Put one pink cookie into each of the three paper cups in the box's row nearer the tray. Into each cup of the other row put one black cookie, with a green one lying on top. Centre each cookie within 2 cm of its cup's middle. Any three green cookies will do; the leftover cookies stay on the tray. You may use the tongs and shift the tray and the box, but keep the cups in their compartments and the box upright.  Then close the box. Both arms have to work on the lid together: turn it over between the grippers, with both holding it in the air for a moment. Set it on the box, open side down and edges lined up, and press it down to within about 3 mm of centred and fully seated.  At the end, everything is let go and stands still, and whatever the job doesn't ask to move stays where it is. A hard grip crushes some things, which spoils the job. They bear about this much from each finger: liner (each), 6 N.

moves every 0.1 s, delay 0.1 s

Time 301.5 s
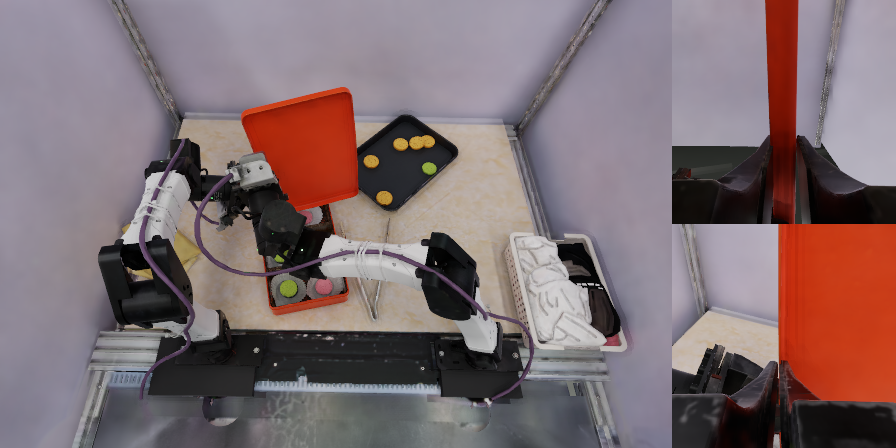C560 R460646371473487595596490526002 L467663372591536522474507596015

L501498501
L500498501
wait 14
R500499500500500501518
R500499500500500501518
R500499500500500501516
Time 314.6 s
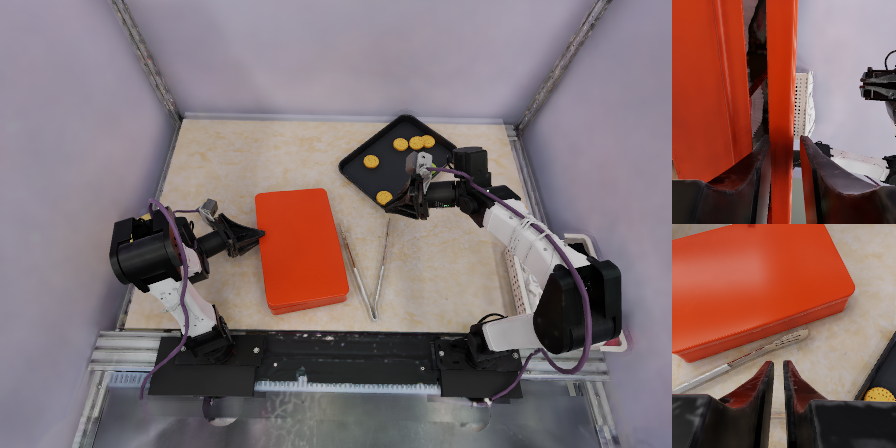C560 R527679363407534512513502599008 L452709363580514558514401504020

R435529495493511471500 L487497490501502498500
R430534499492515465500 L487495489500501498500
R431539501491519460500 L482483492499494498500
R435543501491522458500 L478471495499489498500
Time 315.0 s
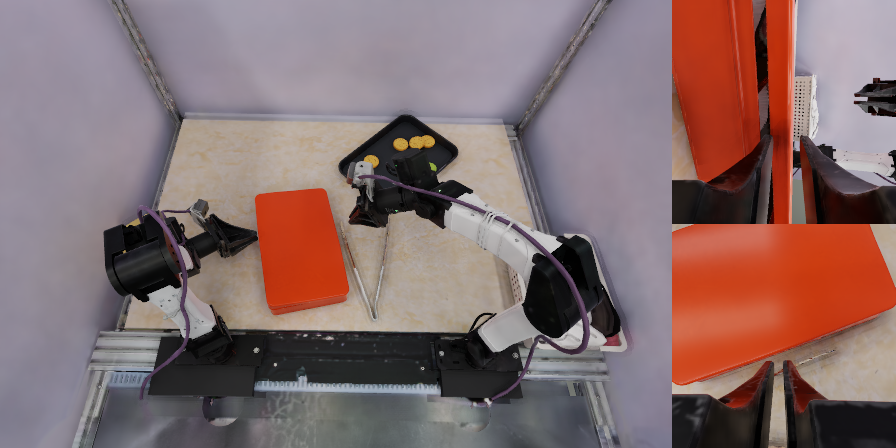C560 R501688359420559510516505599008 L447708362578515561515401504020

R444543500492522458500 L476461497500484497500
R451540498492522459500 L476459497498481495500
R471531497494518466500 L483473496494483493500
R489522495495515473500 L488483497494486493500
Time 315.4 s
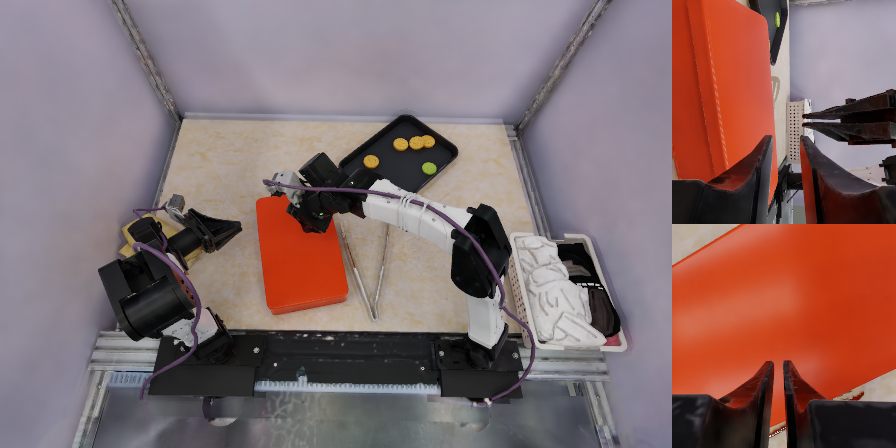C560 R478698360443581514529504596008 L439696363568512572517401500020

R508513493496511480500 L493494499494491493500
R512503495497508486500 L496501498494493493500
R509499495499505491500 L497503499495495495500
R507499494499503493500 L498504498496497497500
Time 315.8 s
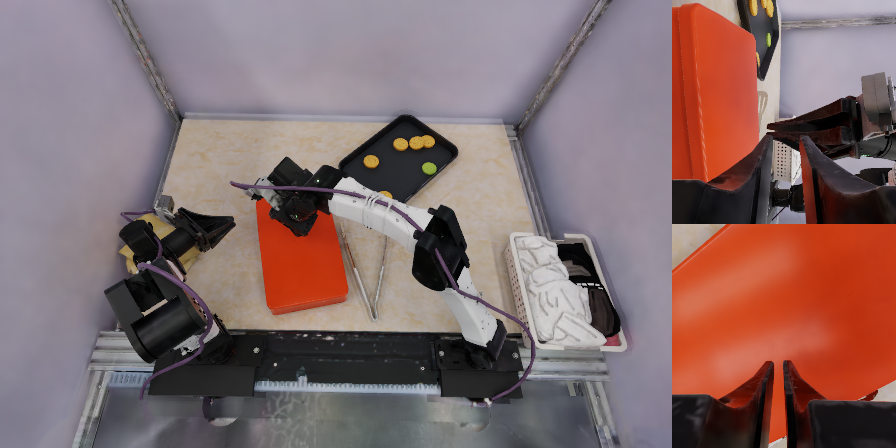C560 R475703360459590515539502592008 L437691363562511578513401504020

R505501493500501495500 L499504498497498498500
R503500494500501496500 L499505498497498497500
R502499495 L499505498498498498500
R502499495 L499505498498498498500
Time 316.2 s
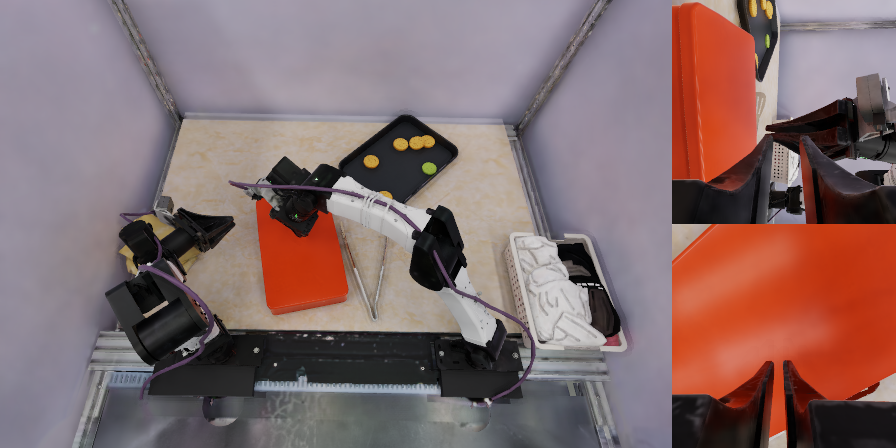C560 R477703359462591515541502591008 L437691363562511578512401505020

R501499496 L499505498498498498500
R500499497 L500505499
L500503500
hold
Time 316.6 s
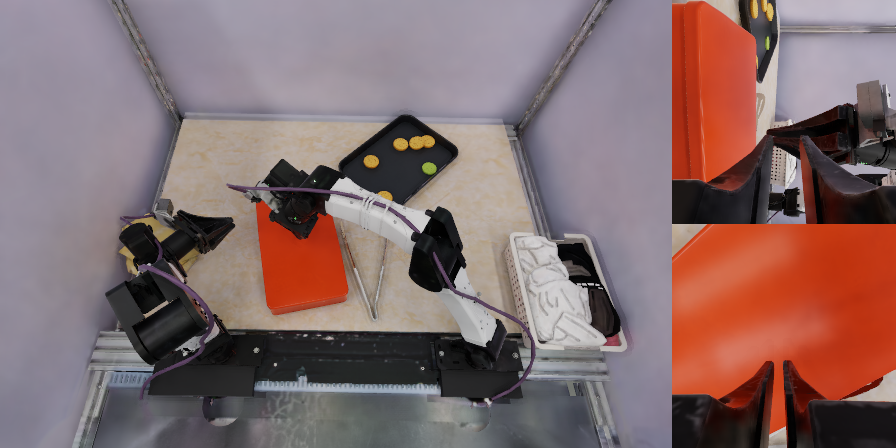C560 R477703358464592515541501591008 L437692362560512579511401506020

hold
hold
hold
hold
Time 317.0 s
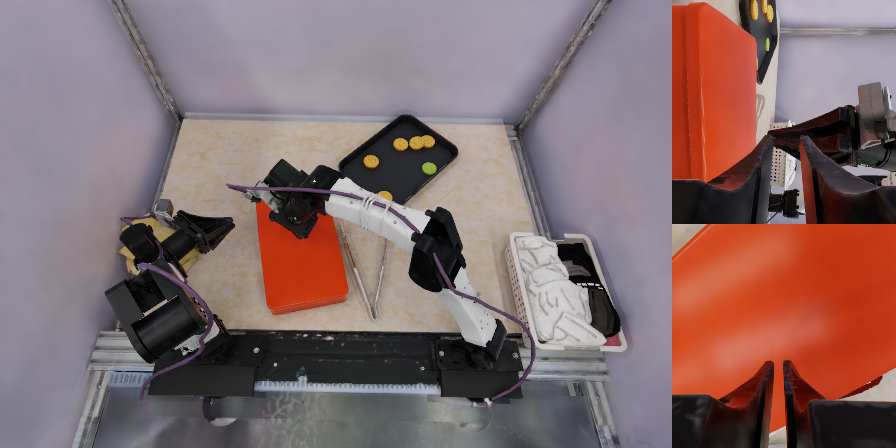C560 R477703358464592515541501591008 L436692362560512579511401506020

R500504501
R500507501
R500516501
R500522501
R500525500
R499522501
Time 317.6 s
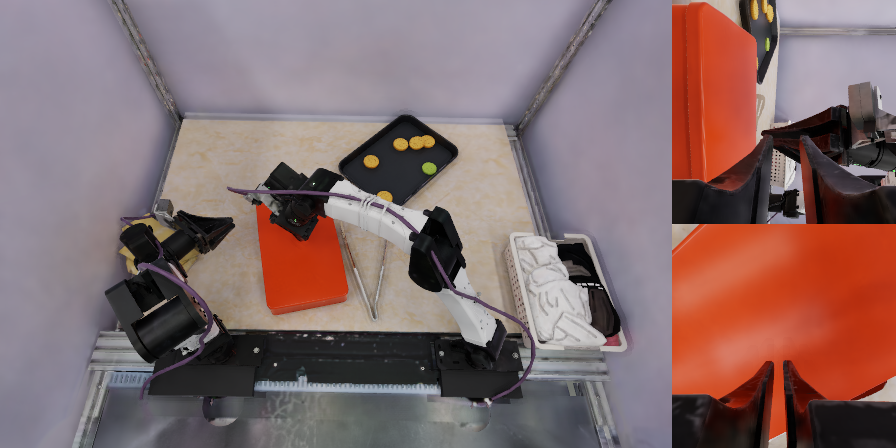C560 R477707358465593515541501591008 L436692362560512579511401506020

R497516503
R497515503
R499513502
R499513502
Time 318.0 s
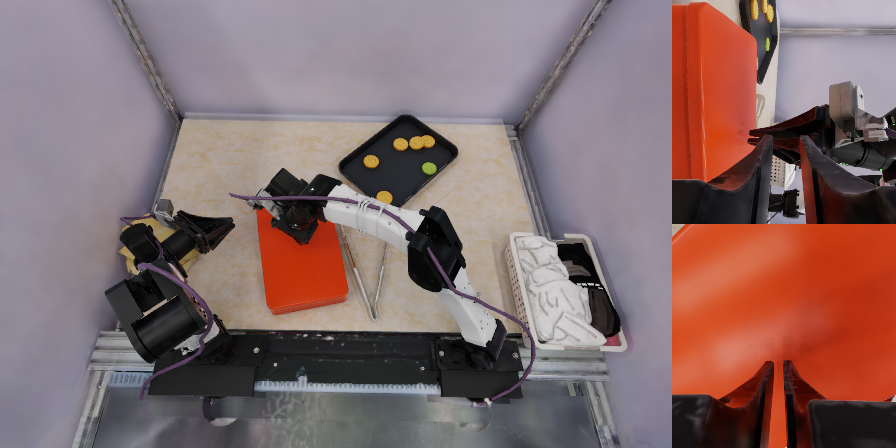C560 R477711358465593515541501591008 L436692362560512579511401506020

R500514501
R500511501
R500511501
R501510501
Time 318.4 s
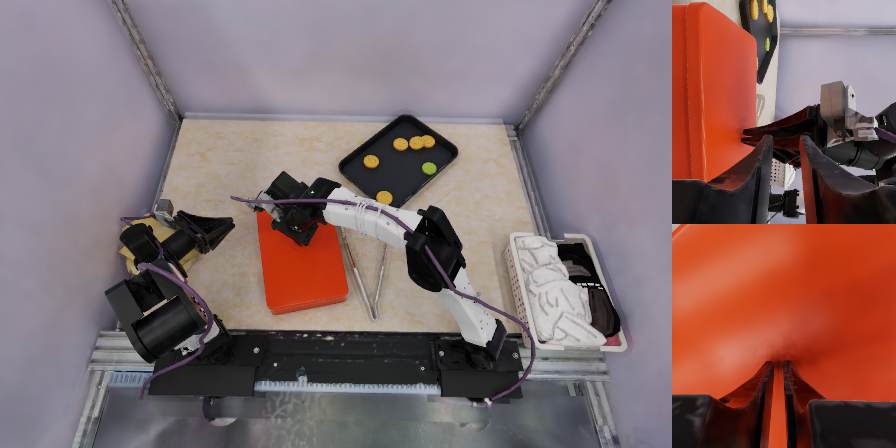C560 R477713358465592515541501591008 L436692362560512579511401506020

R501509501
R502509500
R502509500
R503509500
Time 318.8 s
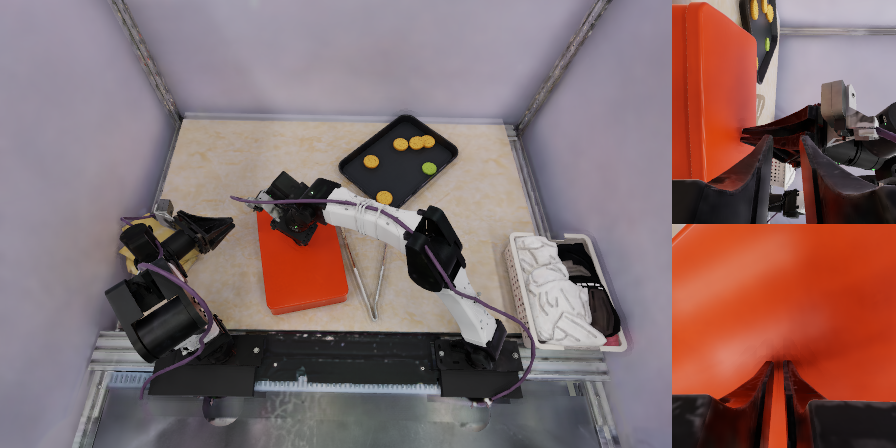C560 R476713358464592516541501591008 L436692362560512579511401506020

R503509500
R503509500
R503509500
R503509499
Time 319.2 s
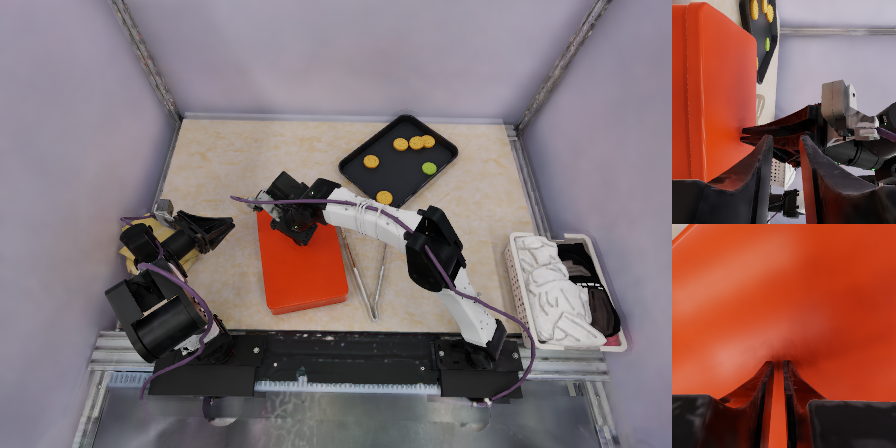C560 R476713358463592516541501591008 L436692362560512579511401506020

R504509499
R504509499
R504502499499499499532
R504494499499499499532
R508476500500499501524
R513458501500498503500
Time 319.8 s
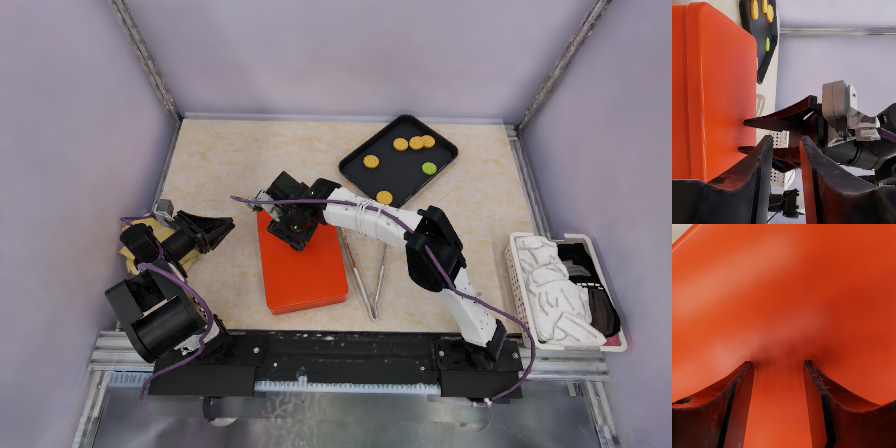C560 R476713358463592515541501591038 L436692362560512579510401507020

R528442504503496511500
R542427508506494519500
R561422511510491531500
R566424519513489541500
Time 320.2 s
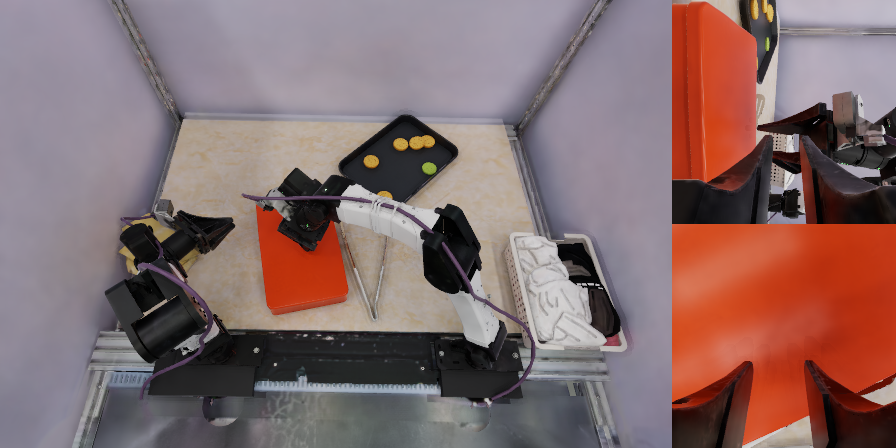C560 R489703356458590513539504592039 L436692362560512579510401507020

R565436520516486546500
R560445519517483548500
R554449516518480547500
R552449511519478546500
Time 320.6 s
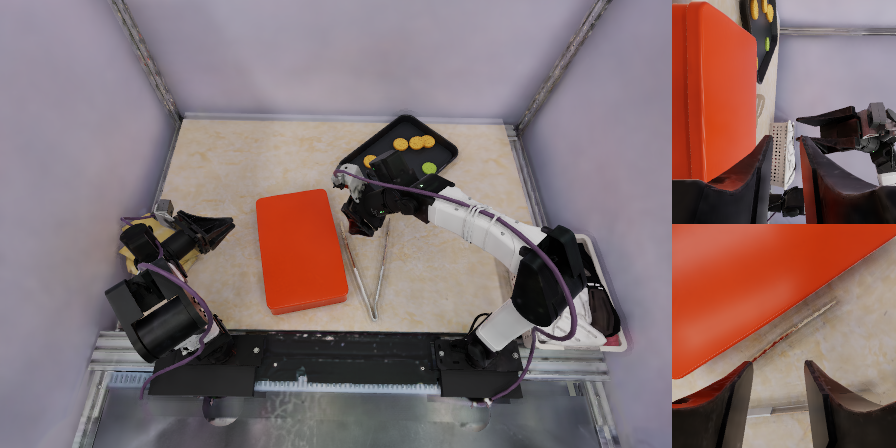C560 R513692361431570519535509593039 L436692362560512579510401507020

R538453505518479539500
R525458498517480532500
R509466491514482523500
R503474487511485518500
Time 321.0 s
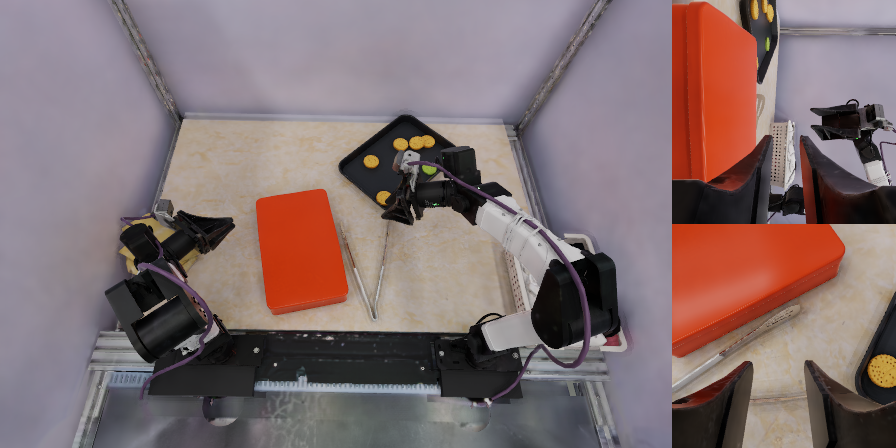C560 R529683367410540518523507597039 L436692362560512579510401507020

R501479488509489513500
R502483490507492510500
R501484493507494507500
R501486493506495506500
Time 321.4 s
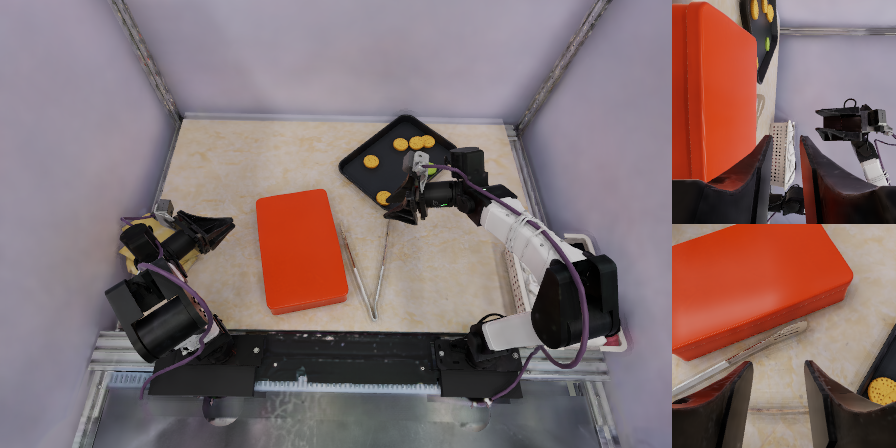C560 R529681366407534514517506598039 L436692362560512579510401507020

R501488493505495505500
R501488494505496504500
R502489494505496504500
R501491494504497503500
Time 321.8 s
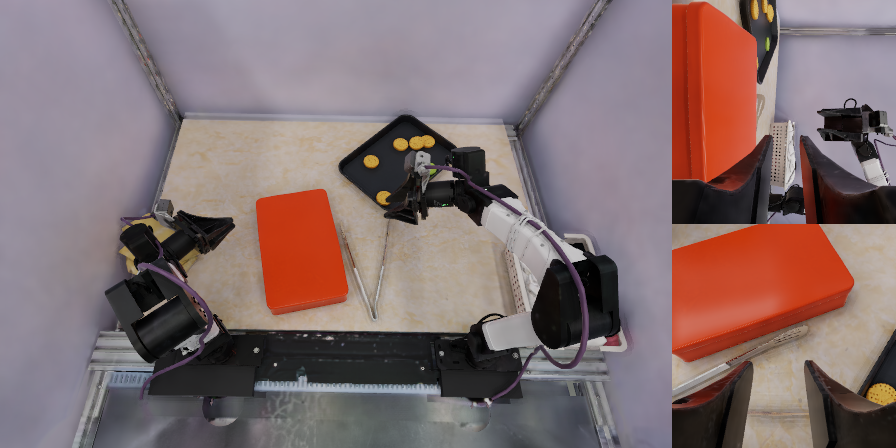C560 R529679365406531513514503599039 L436692362560512579510401507020

R501494495502498502500
R500499497
hold
R500503500
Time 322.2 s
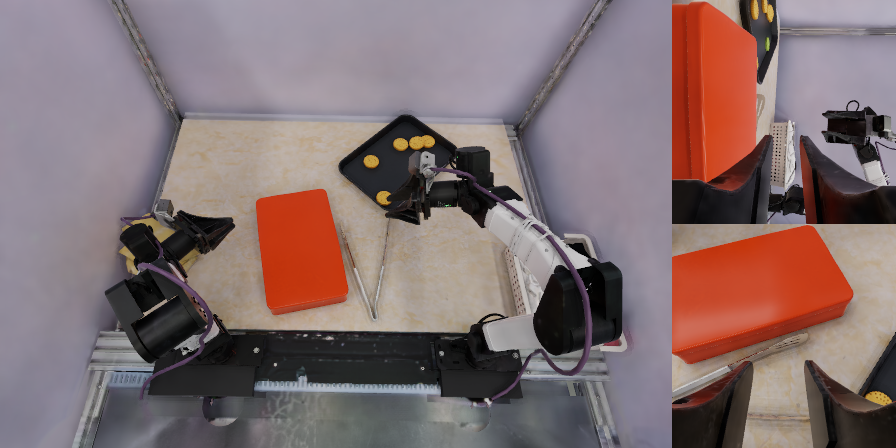C560 R530677364405528511512500599039 L436692362560512579510401507020

R500503501
R500503501
R500503501
R500502501
R500502501
R500502501
R500502501
R500502501
R500502501
R500502501
R500502501
R500502501
R501502501
R501502501
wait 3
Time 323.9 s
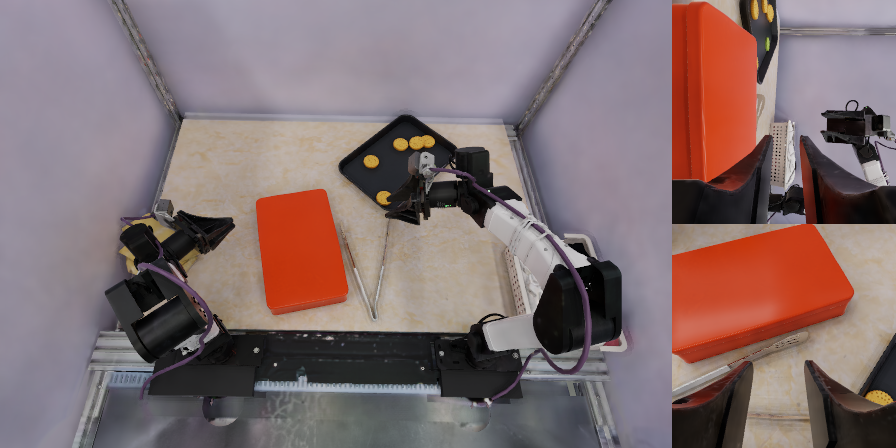C560 R530678364405529511512501599039 L436692362560512579510401507020

hold
hold
hold
hold
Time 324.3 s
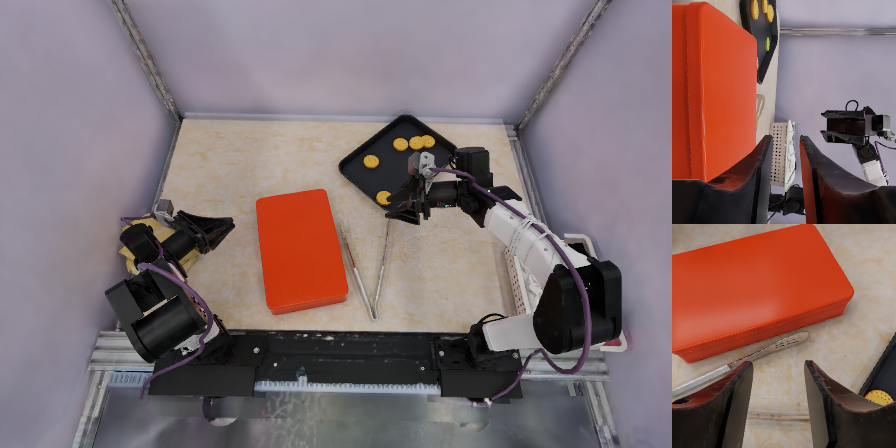C560 R530678364405529511512501599039 L436692362560512579510401507020

hold
hold
hold
hold
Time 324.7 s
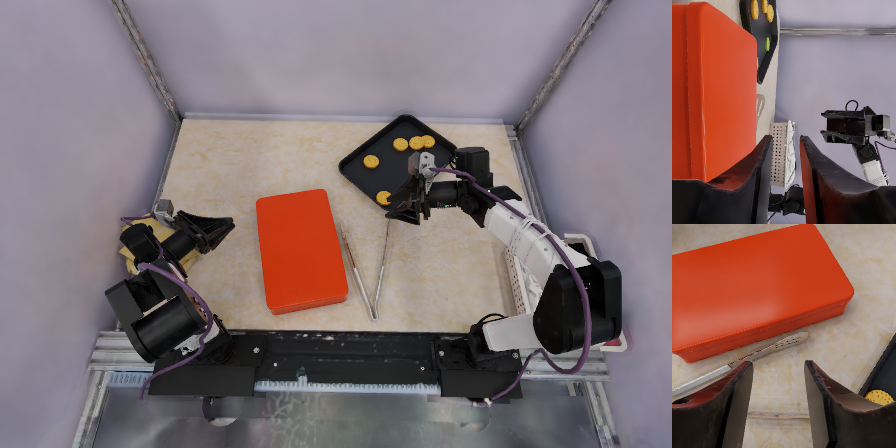C560 R530678364405529511512501599039 L436692362560512579510401507020

hold
hold
hold
hold
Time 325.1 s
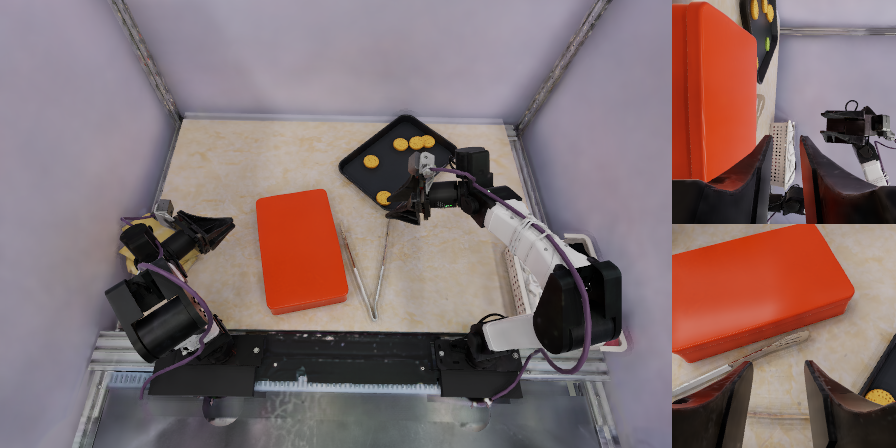C560 R530678364405529511512501599039 L436692362560512579510401507020

done
